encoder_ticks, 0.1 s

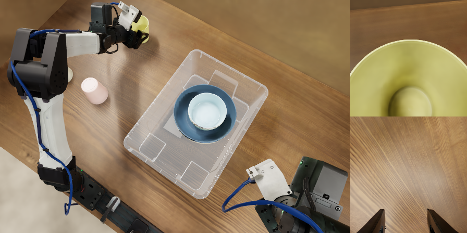R joints 8 76 70 -72 9 -54, 257 -240 203, 22 -13 -97, 84 -48 25, 40. L joints 24 133 83 11 26 20, 559 410 49, 81 -12 -57, -15 -99 0, 71. Camera 155 -39 755, 25 19 -95, 55 -83 -2
2139,2915,2848,1227,2153,1437,40,2317,3560,2988,2175,2339,2272,71

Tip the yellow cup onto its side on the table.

2139,2915,2848,1227,2153,1437,40,2304,3477,2962,2079,2300,2270,30
